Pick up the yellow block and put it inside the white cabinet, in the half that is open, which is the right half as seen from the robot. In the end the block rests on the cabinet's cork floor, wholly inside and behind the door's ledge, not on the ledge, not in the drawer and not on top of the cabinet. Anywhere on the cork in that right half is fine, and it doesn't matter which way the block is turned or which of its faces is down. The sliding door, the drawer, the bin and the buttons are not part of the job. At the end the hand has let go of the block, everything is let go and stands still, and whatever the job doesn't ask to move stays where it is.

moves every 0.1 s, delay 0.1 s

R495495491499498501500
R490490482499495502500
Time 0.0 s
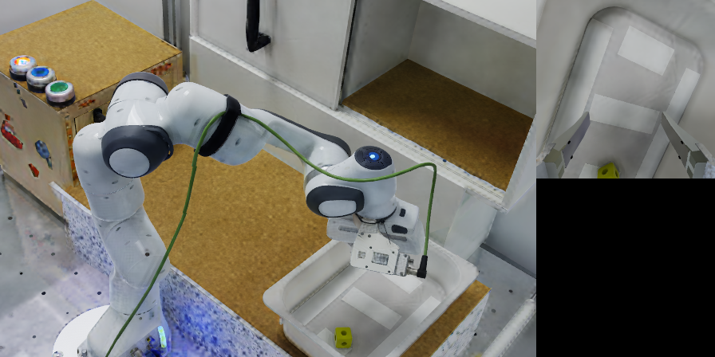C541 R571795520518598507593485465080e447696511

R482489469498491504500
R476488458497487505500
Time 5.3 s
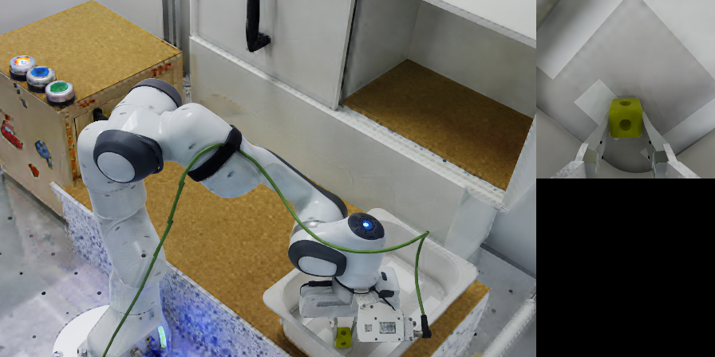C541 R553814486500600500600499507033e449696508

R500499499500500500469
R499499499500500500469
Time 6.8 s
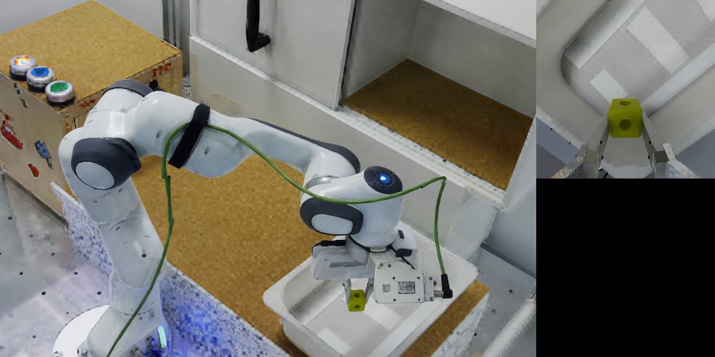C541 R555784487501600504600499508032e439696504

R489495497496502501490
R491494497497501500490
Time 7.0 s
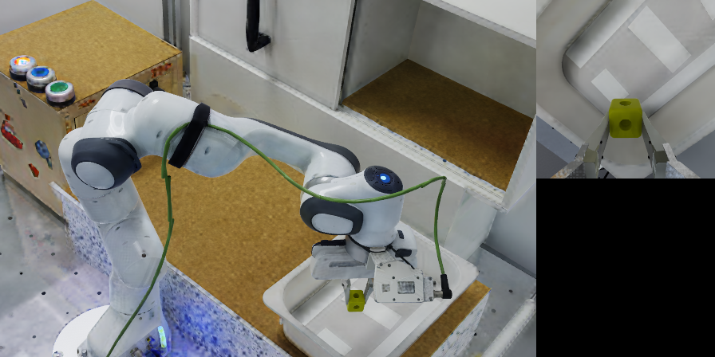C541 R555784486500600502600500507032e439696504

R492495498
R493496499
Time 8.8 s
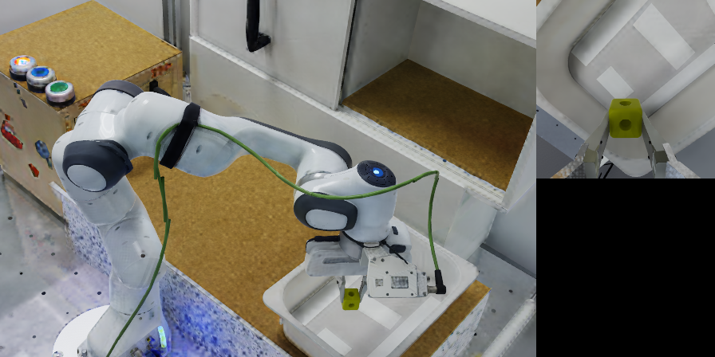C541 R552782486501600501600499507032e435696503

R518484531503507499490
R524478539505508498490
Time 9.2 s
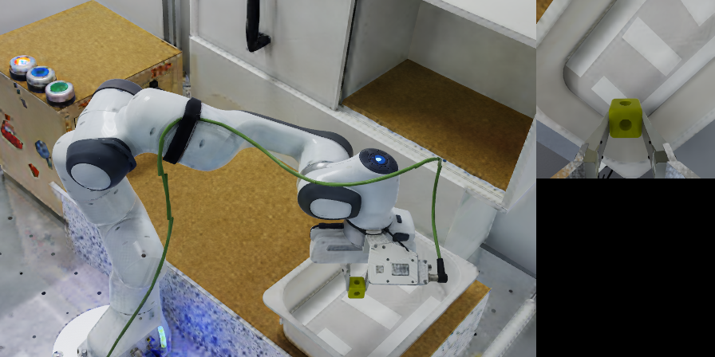C541 R557778495504600502600496500032e437696504

R525476544509511499490
R524475544509512500490
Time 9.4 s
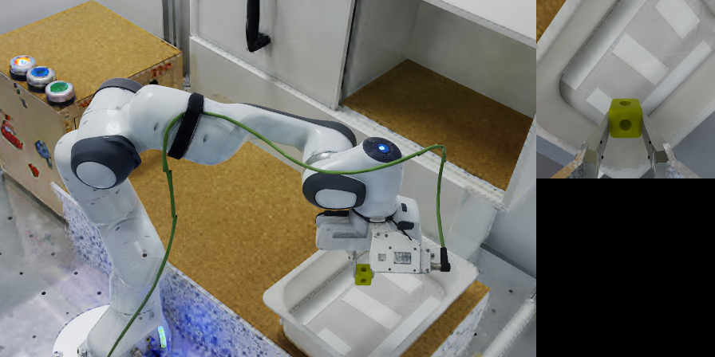C541 R561775501506600505600494494032e438696505

R519480535507509501490
R519480535508509501490
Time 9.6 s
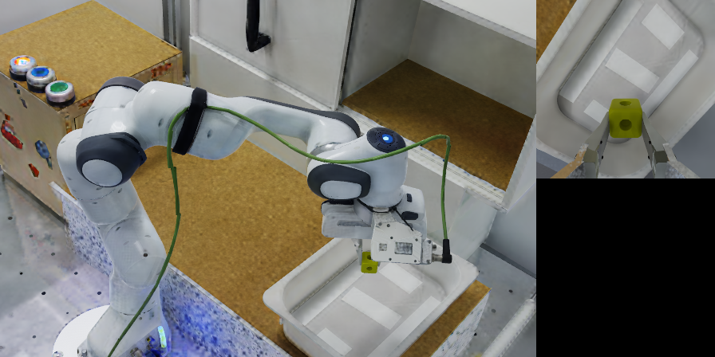C541 R564772506508599507599493489032e439696506

R520479538509510500490
R522477542510512499490
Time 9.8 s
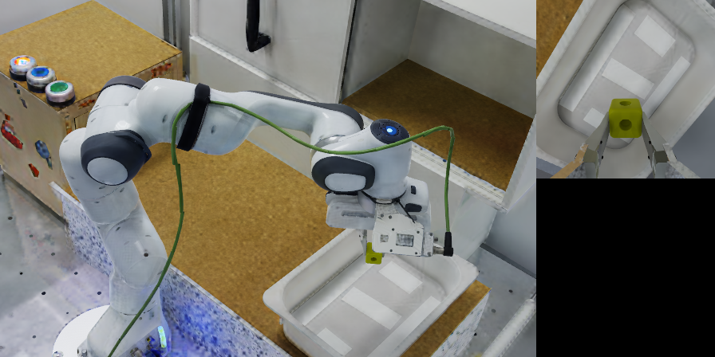C541 R566770510509599509598492484032e441695507

R518480535508510500490
R519480537508510499490
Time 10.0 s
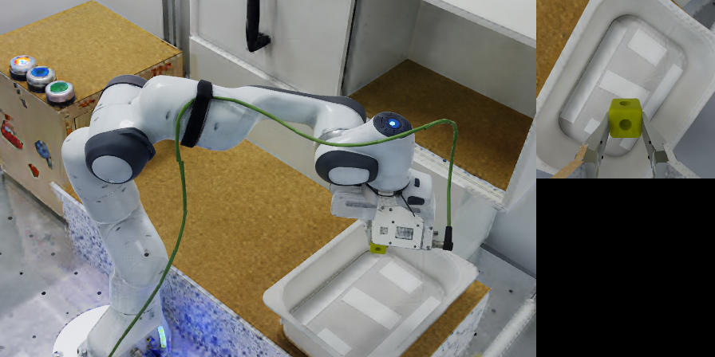C541 R568767515511599512597492478032e442695507

R521479538509511499490
R524477543510513498490
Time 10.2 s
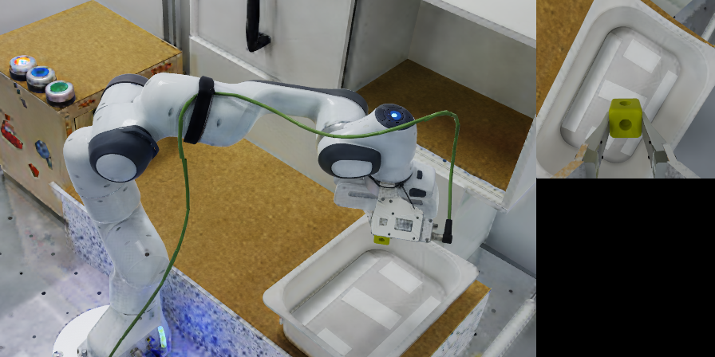C541 R570765520512598514596492473032e443695508

R522481536509510498490
R523481537509510498490
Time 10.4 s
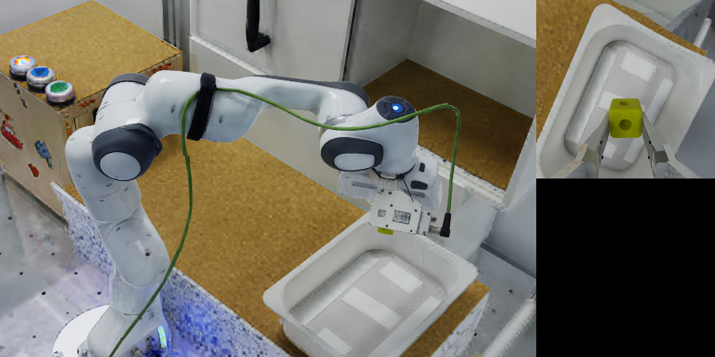C541 R573762525515598516594491467032e444695509

R524480539510511498490
R527478543511513497490
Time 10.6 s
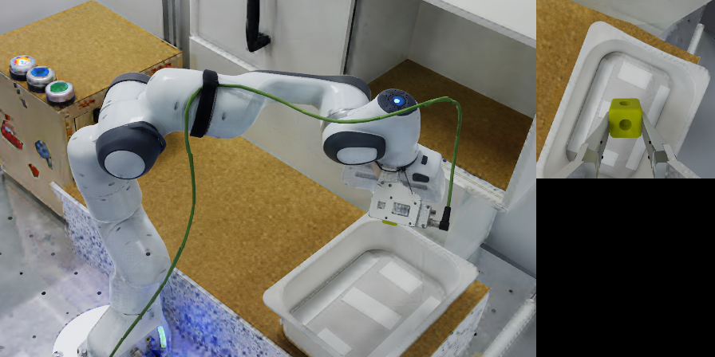C541 R576760529517597519592491462032e445695510

R522481536509510498490
R523481537509510498490
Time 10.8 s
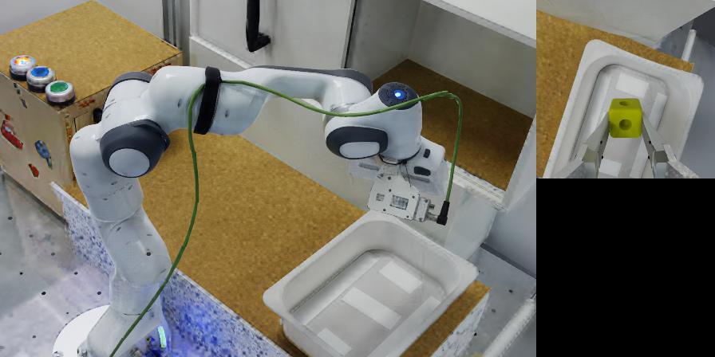C541 R579757535520596521589491456032e446695511

R524481539509511498490
R527478543510513497490
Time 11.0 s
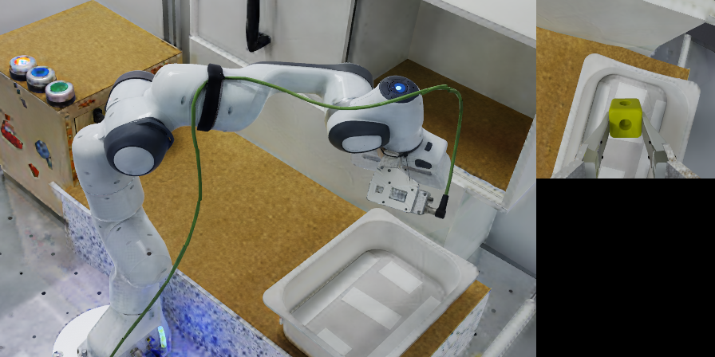C541 R581755539523595523587491451032e447696512

R523482537509510498490
R524482538509510498490
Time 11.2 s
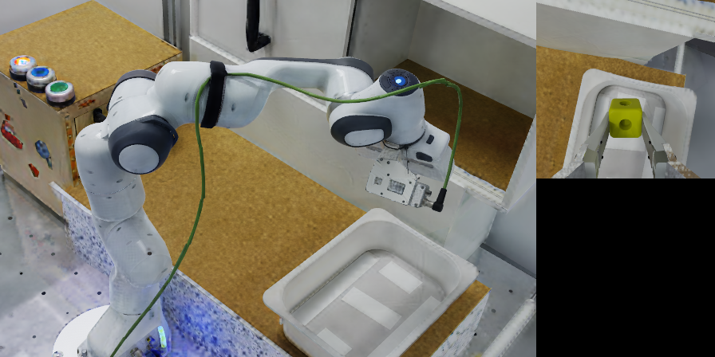C541 R584753544526593524583491445032e449696514

R525482539509511497490
R528480543510512497490
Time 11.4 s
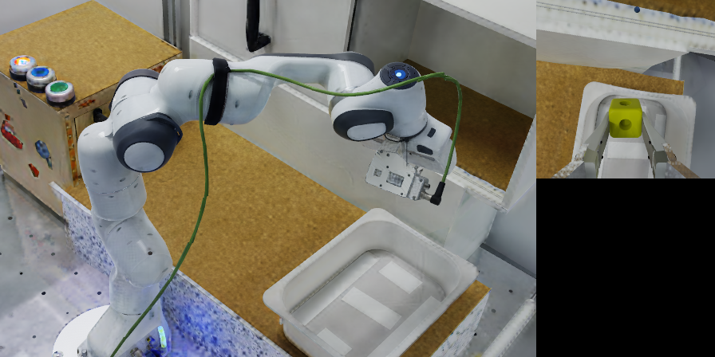C541 R587751548529592526580492441032e450696515

R523484537509509498490
R524485539509509498490
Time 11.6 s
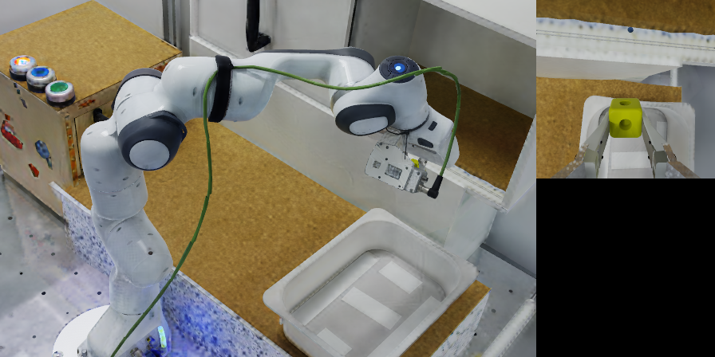C541 R590749554532591527577492436032e452696517

R527485540509509498490
R530484544509511498490
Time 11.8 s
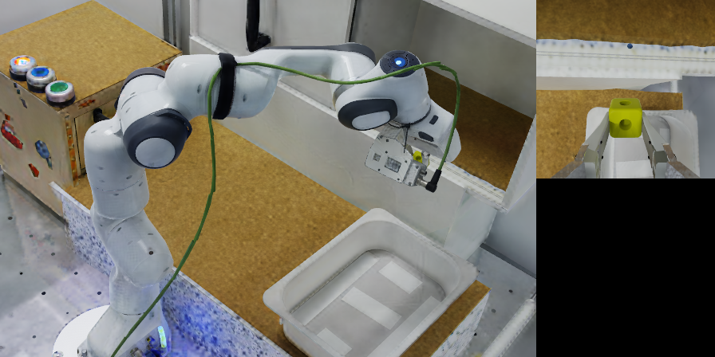C541 R592747558534590528573493432032e454696518

R525486537508508498490
R527489539507508498490
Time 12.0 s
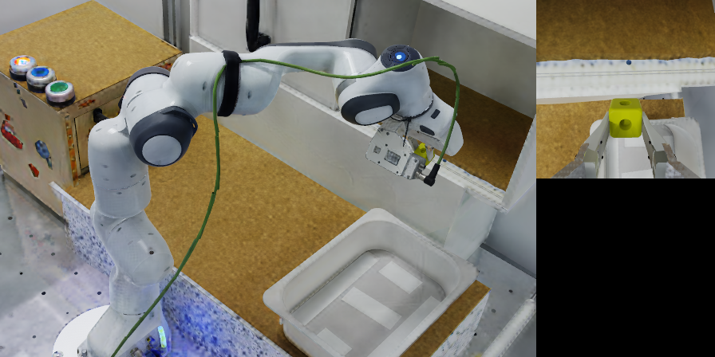C541 R596746564537588529570494429032e456697520

R529490540508508498490
R532491544508509498490
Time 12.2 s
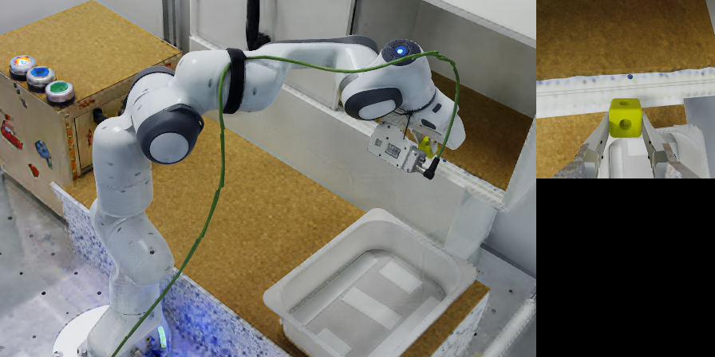C541 R599745568539587529567495426032e458698522

R526492536507506499490
R528496538506505499490
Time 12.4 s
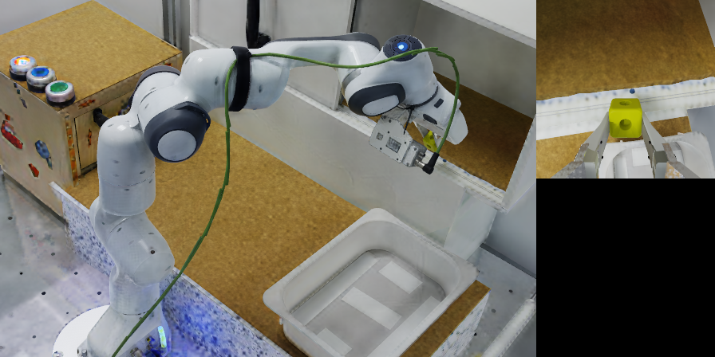C541 R602744574542586529563496423032e461699525

R530499539506505499490
R529499537506505499490
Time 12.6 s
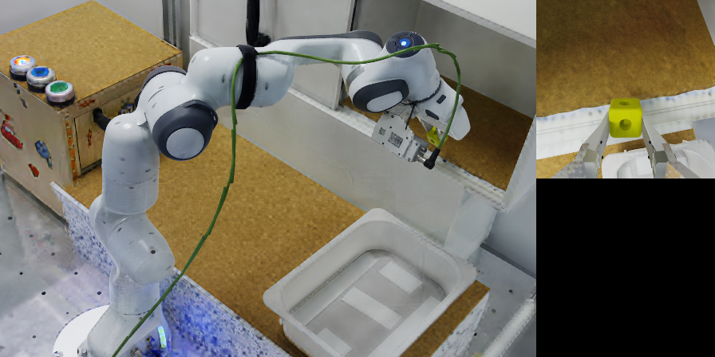C541 R605745578543585530562496421032e464700528

R530505539505503500490
R530510540504502500490
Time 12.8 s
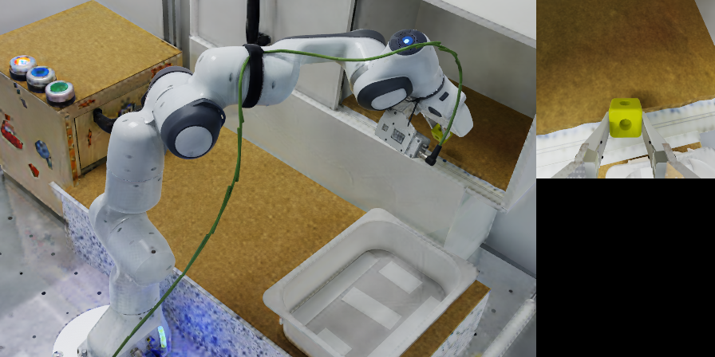C541 R609746583544585530560497420032e467702530

R527514535504501500490
R524517530503500500490
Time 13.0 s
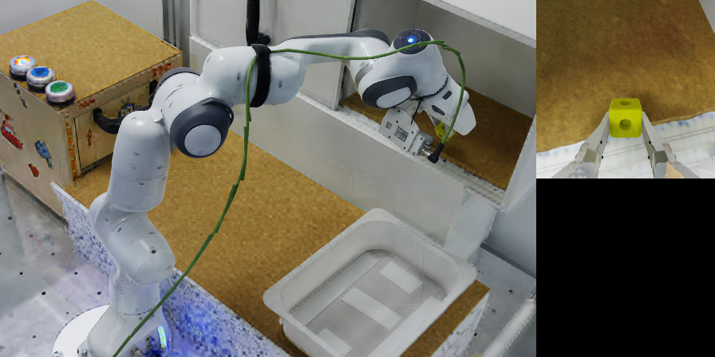C541 R612748587544585530559498420032e471704533

R518514522503500500490
R514510516503500500490
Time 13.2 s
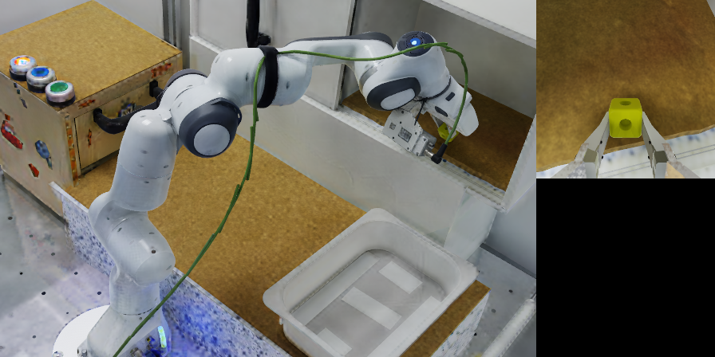C541 R614752590544585529559497420032e474706536

R509503512504500500490
R505497509504500500490
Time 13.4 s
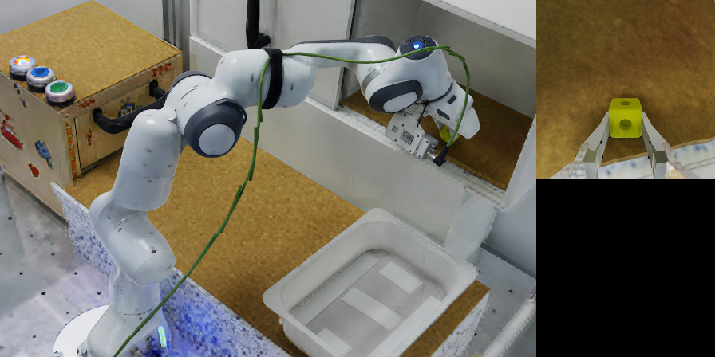C541 R616754591544585529559497419032e475707537

R503497508504500500490
R503497507503500500490
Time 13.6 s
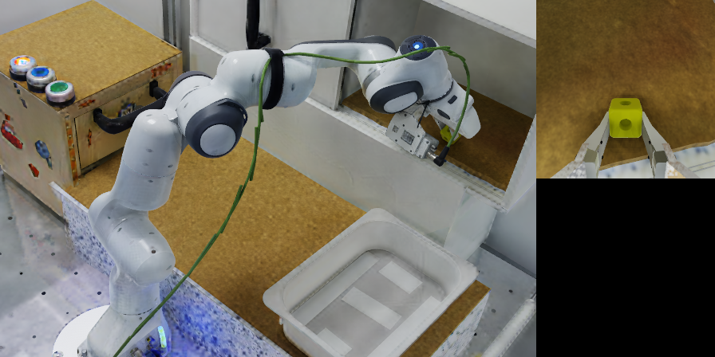C541 R616754591544585530559497419032e475707537

R503497507503500500523
R503497507503500500523
R503497507503499500519
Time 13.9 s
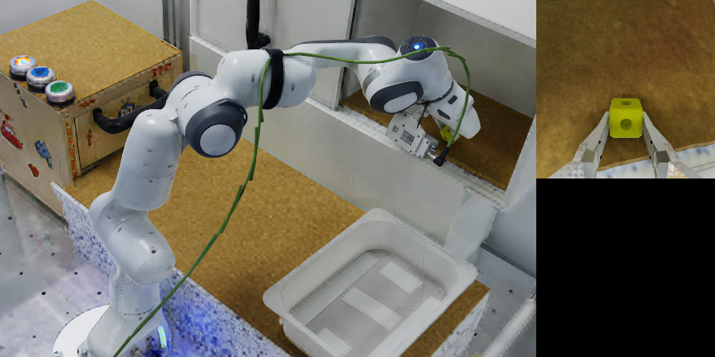C541 R616754592544584531559499419051e475707537

R503498505
R502499502
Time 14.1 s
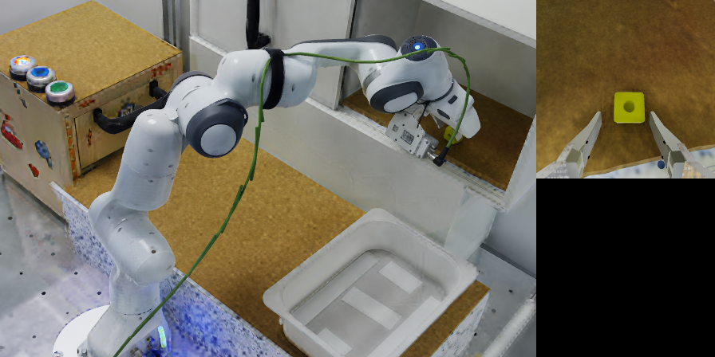C541 R616753593544584532559500419054e476707537

hold
hold
